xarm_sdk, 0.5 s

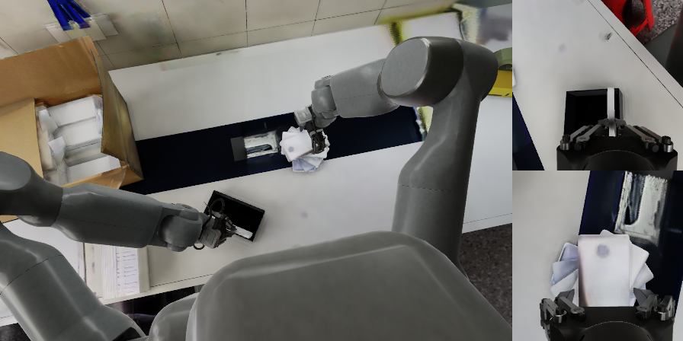R 474 -249 58, -1 4 -100, 98 21 0, 89. L 229 39 86, -1 -41 -91, -81 54 -23, 10. Camera 113 -4 1081, 28 -5 -96, -19 -98 0
right.set_servo_cartesian([474.2, -248.9, 57.9, -180.0, -2.5, 102.2])
right.set_gripper_position(843)
left.set_servo_cartesian([228.9, 38.8, 86.5, -165.6, -19.5, -128.4])
left.set_gripper_position(94)

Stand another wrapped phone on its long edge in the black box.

right.set_servo_cartesian([475.0, -249.1, 54.3, -180.0, -2.5, 101.7])
right.set_gripper_position(561)
left.set_servo_cartesian([227.6, 39.9, 70.8, -165.7, -19.4, -128.5])
left.set_gripper_position(211)
